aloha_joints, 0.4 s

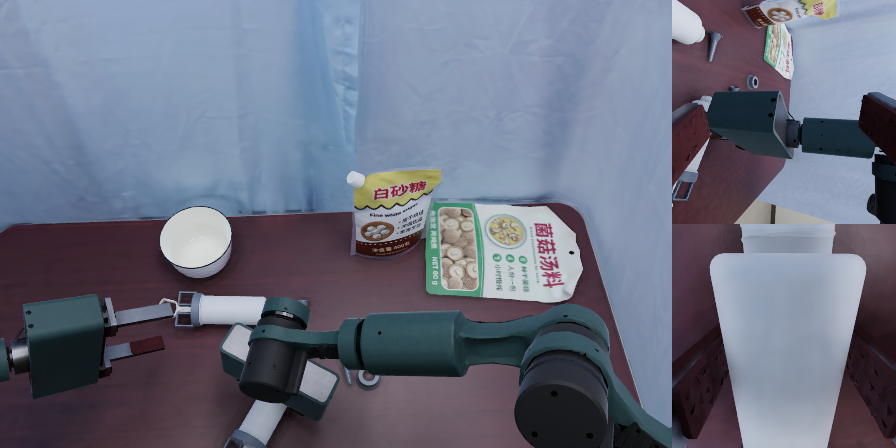R joints -156 -137 141 -46 -37 -59 -75, 351 111 23, -3 13 -99, -48 -87 -9, 47. L joints -94 -82 90 -133 -67 84 -47, 389 239 208, 33 -88 -35, 12 -33 94, 71. Camera 88 32 918, 53 -2 -85, -4 -100 0
[-1.649, -1.429, 1.571, -2.313, -1.176, 1.472, -0.828, 0.82, -2.729, -2.392, 2.464, -0.809, -0.648, -1.026, -1.312, 0.55]

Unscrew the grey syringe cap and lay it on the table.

[-1.649, -1.429, 1.571, -2.313, -1.176, 1.472, -0.828, 0.81, -2.719, -2.407, 2.433, -0.803, -0.601, -1.015, -1.326, 0.00]
